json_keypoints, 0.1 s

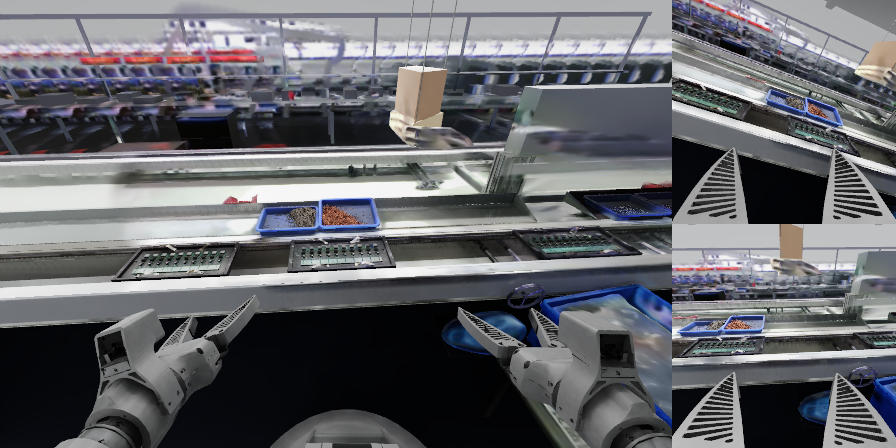R 215 -260 186, 93 0 -36, 0 -100 -1, 119. L 219 245 185, 94 -3 -35, 9 -94 33, 119. Base. Camera -116 26 595, 84 2 -54, 1 -100 -1
{"right": {"points": [103.3, -260.5, 228.8, 215.2, -190.4, 186.3, 215.3, -329.5, 184.8]}, "left": {"points": [106.5, 248.7, 227.4, 225.3, 179.7, 208.3, 212.3, 310.1, 162.1]}, "base": [0.0, 0.0, 0.000]}

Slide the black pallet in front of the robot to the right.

{"base": [10.1, -0.5, -0.011]}
